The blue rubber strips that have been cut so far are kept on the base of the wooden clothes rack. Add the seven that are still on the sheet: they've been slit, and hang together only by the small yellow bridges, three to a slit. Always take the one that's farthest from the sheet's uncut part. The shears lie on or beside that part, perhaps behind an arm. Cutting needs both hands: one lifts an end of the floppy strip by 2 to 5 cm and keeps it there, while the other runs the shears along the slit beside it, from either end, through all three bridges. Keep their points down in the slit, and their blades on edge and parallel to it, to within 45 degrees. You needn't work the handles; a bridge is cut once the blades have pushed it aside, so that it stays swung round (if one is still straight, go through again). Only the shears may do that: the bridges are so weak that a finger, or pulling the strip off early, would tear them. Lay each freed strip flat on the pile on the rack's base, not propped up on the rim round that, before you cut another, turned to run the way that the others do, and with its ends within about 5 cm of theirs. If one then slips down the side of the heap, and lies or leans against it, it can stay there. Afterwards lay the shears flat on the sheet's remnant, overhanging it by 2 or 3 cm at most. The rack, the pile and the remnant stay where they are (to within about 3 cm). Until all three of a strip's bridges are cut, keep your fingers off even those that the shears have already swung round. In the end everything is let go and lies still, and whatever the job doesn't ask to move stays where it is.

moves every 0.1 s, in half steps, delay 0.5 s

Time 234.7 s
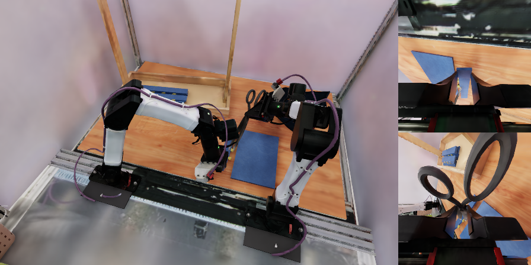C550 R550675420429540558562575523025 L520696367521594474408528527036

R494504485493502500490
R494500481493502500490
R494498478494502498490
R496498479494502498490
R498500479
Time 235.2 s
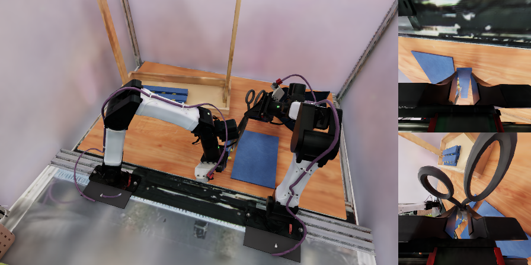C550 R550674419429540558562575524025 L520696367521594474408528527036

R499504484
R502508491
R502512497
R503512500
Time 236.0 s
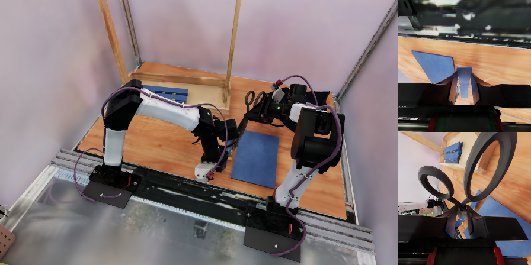C550 R548672415429540557561576523025 L520696367521594474408528527036

R504510501
R503508502
R502508501
R502506501
R500504500
hold
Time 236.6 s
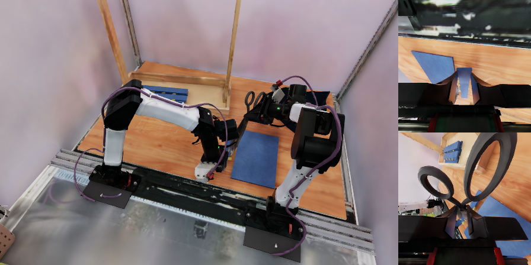C550 R548672414429541557561576521025 L520696367521594474408528527036

hold
R497506498
R494508495
R495508496
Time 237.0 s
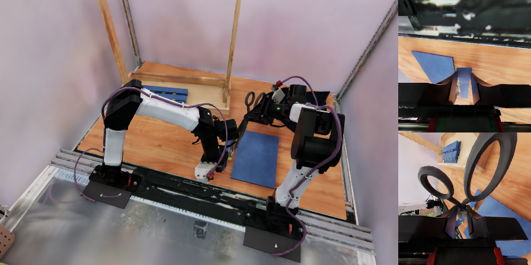C550 R549673414430542557562575521025 L520696367521594474408528527036

R497502500
R498494506
R500492507
R499492502
R496492495
R496494495
R497490498
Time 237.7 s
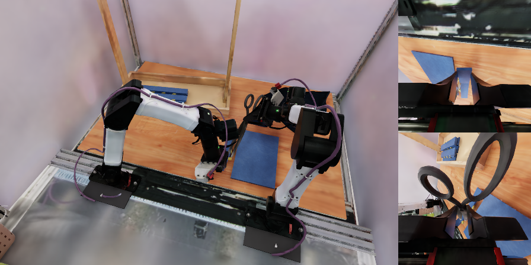C550 R548675413430543556562576519025 L520696367521594474408528527036

R499484502507500498490
R499480504508500499490
R497480498508500499490
R494478491508500499490
R494480491507500498490
R496484495
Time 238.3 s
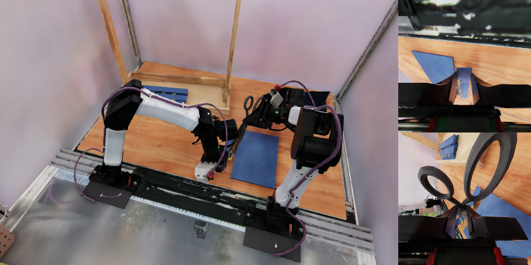C550 R548676412430544556562576518025 L520696367521594474408528527036

R497488500
R500494500
R500494500
R500494500
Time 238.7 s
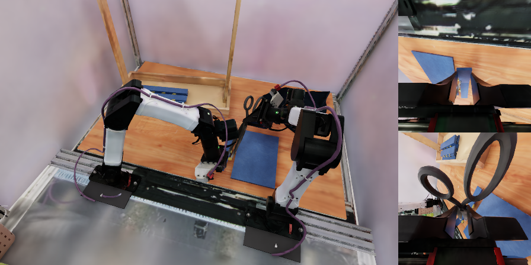C550 R547675411430543556562576520025 L520696367521594474408528527036

R495492496
R492490491
R492492491
R495494494
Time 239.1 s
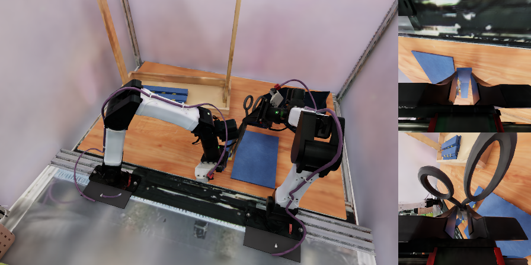C550 R547674411430543557563575521025 L520696367521594474408528527036

R497498498
hold
hold
hold
R494498495
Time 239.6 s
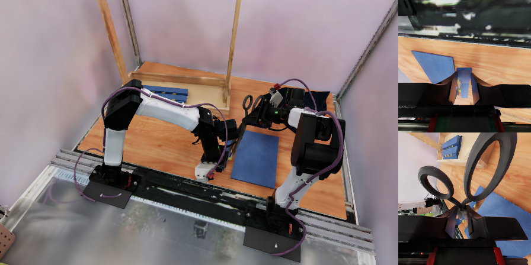C550 R546673410430543557564574522025 L520696367521594474408528527036

R492496491
R492496491
R493494492
R492494491
R490494487
R488494483
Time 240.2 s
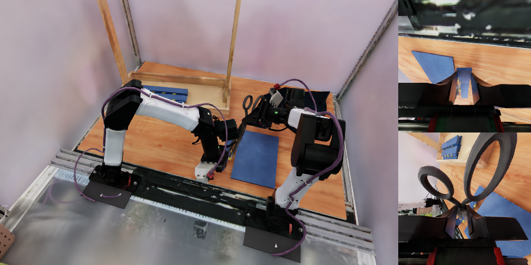C550 R546673410431543558564574521025 L520696367521594474408528527036

R488494483
R490494487496498505490
R493496492496498505490
R494498495496500505490
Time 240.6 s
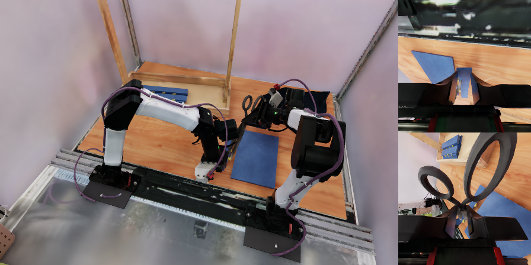C550 R546673409431543558564573522025 L520696367521594474408528527036

R494498495496500505490
R493498490496500505490
R492496487
R503478490
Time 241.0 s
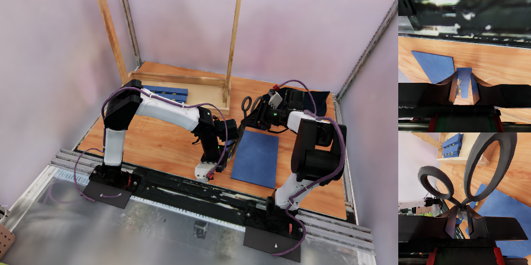C550 R545673407431543558565573522025 L520696367521594474408528527036

R516458495
R540464497
R556468502
R565474503507496500490
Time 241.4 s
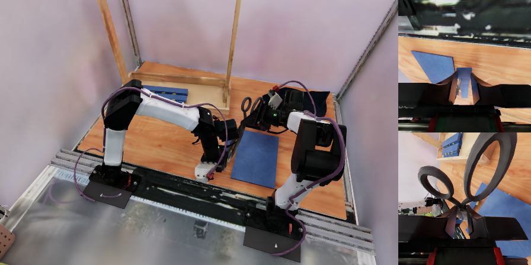C550 R544673406431543558564574521025 L520696367521594474408528527035

R553484499506492502490
R527492498504488505490
R520498497501488506490
R515498496501488508490
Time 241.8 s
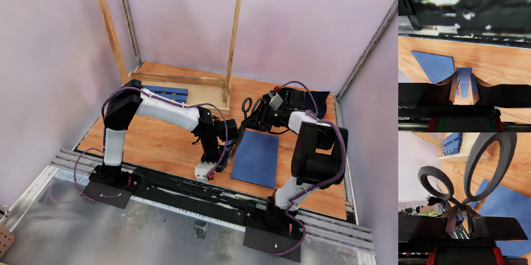C550 R546671404431545557563575518025 L520696367521594474408528527035

R520492500502490507490
R523490502504492508490
R522490504504492508490
R519490502503492510490
